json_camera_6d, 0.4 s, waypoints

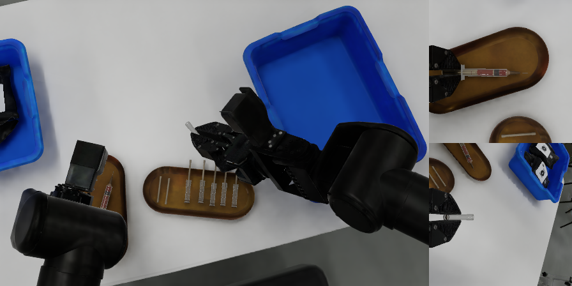R -23 -11 922, -62 -20 76, 61 -73 30, 8. L -216 155 987, 0 19 98, 97 23 -4, 7. Camera 1021, 0 -19 -98
{"right": {"position": [-0.023, -0.011, 0.922], "rotation": [-0.496, -0.649, -0.576, 0.607, -0.734, 0.304], "gripper": 0.008}, "left": {"position": [-0.216, 0.155, 0.987], "rotation": [0.237, -0.954, 0.184, 0.972, 0.233, -0.041], "gripper": 0.007}}

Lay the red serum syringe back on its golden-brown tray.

{"right": {"position": [-0.013, -0.013, 0.930], "rotation": [-0.150, -0.974, -0.170, 0.646, -0.226, 0.729], "gripper": 0.000}, "left": {"position": [-0.216, 0.157, 0.988], "rotation": [0.229, -0.956, 0.184, 0.973, 0.226, -0.038], "gripper": 0.026}}
